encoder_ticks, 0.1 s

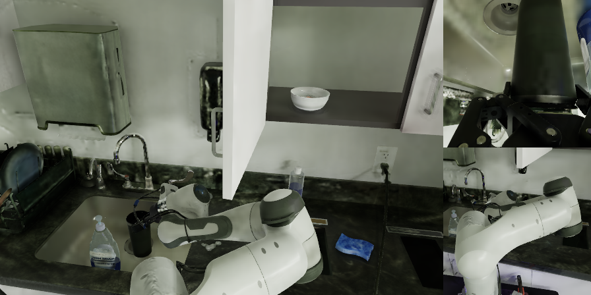R joints 115 -77 -114 -130 -70 168 -28, 552 244 27, 27 75 -61, -93 36 4, 86. Camera -404 -139 835, 89 7 -45, 7 -100 0
3353,1168,750,565,1249,3957,1734,86

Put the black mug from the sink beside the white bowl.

3215,1213,813,479,1261,3945,1754,46
